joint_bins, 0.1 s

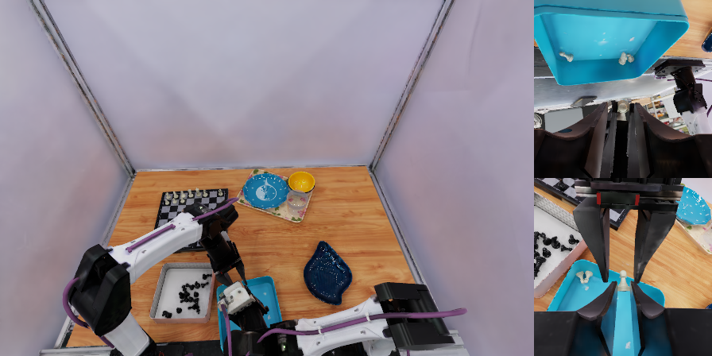R joints 93 87 44 6 66 19, 134 32 152, 90 37 -24, 43 -86 27, 15. L joints -38 97 75 -68 28 -61, 160 46 146, -30 -37 -88, 43 -87 22, 30. Camera -108 -16 886, 67 -4 -74, -4 -100 1

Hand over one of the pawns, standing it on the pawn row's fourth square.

128 128 128 128 128 128 27 128 128 128 128 128 128 88
